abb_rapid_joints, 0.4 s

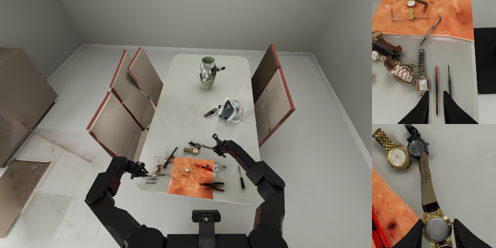R joints -59 25 65 -58 -60 12 51, 624 -127 104, 41 36 -84, 65 -76 0, 34. L joints 61 -48 -73 51 -12 -73 47, 455 340 83, -1 -73 -68, -100 3 -1, 16. Camera -53 43 1200, 64 3 -77, 1 -100 -3
T_ROB_R: MoveAbsJ [-59.2,24.6,64.6,-57.9,-59.9,11.9,51.3], vmax, fine, tool0;
T_ROB_R: g_MoveTo 34.0;
T_ROB_L: MoveAbsJ [60.6,-48.4,-73.1,51.4,-11.9,-73.2,47.3], vmax, fine, tool0;
T_ROB_L: g_MoveTo 16.0;

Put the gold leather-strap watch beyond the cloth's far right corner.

T_ROB_R: MoveAbsJ [-57.7,23.4,63.3,-50.0,-59.2,4.9,48.0], vmax, fine, tool0;
T_ROB_R: g_MoveTo 0.0;
T_ROB_L: g_MoveTo 16.7;
